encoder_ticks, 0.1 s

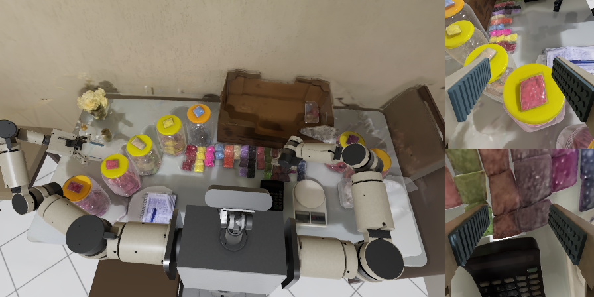R joints 11 92 132 69 108 -47 -103, 468 -243 74, 13 -4 -99, -22 -98 1, 56. L joints -9 26 -42 -58 -124 115 74, 352 544 315, 16 -77 -61, -98 -5 -19, 57. Camera -172 32 1280, 52 2 -86, 8 -100 2
2172,3089,3545,2832,3277,1518,872,56,1947,2339,1570,1390,641,3353,2892,57

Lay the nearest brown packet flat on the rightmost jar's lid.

2153,3115,3543,2853,3263,1534,899,57,1947,2339,1570,1390,641,3353,2892,57
